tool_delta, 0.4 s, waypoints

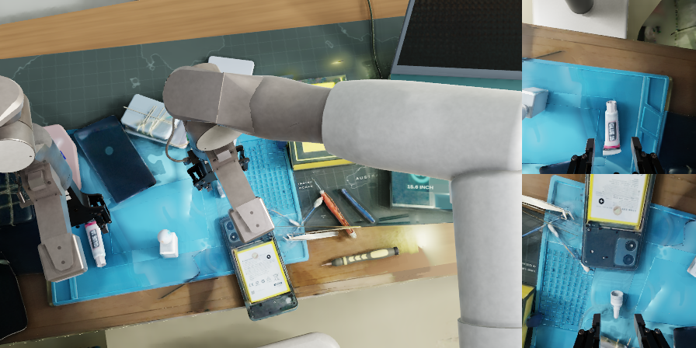R -61 907 303, 1 100 0, -91 1 -41, 39. L -263 903 218, 8 97 -24, -94 0 -33, 44. Camera 969, 0 95 32, 100 0 0

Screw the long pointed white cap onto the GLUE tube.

R500502544500501500501 L499500546500501500501
